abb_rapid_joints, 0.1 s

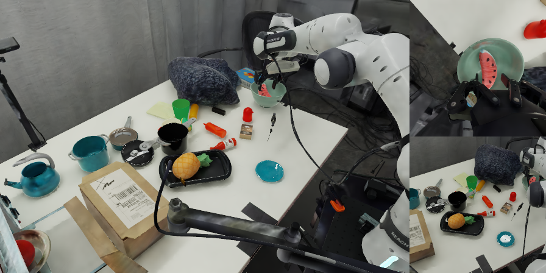R joints -31 67 -8 -49 9 123 -3, 676 -469 82, 10 -6 -99, 57 82 0, 67. Camera 109 588 747, 52 -57 -64, -74 -67 0
MoveAbsJ [-31.0,67.3,-7.7,-48.7,8.6,122.9,-2.7], vmax, fine, tool0;
g_MoveTo 66.7;

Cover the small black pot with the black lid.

MoveAbsJ [-29.3,55.9,-8.5,-59.7,8.2,122.8,-2.1], vmax, fine, tool0;
g_MoveTo 65.8;
